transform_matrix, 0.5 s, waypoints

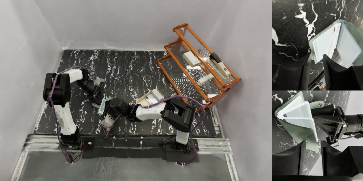R 215 132 85, 30 76 -57, 19 54 82, 30. L 263 201 21, -21 -62 -75, -20 -73 66, 22. Camera -179 -40 931, 51 0 -86, 1 -100 1
right matrix: -0.934 0.194 0.301 0.215 0.358 0.537 0.764 0.132 -0.014 0.821 -0.571 0.085; gripper: 0.030
left matrix: 0.956 -0.201 -0.215 0.263 -0.293 -0.728 -0.620 0.201 -0.031 0.655 -0.755 0.021; gripper: 0.022

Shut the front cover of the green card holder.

right matrix: -0.928 0.222 0.300 0.219 0.373 0.548 0.749 0.143 0.002 0.807 -0.591 0.084
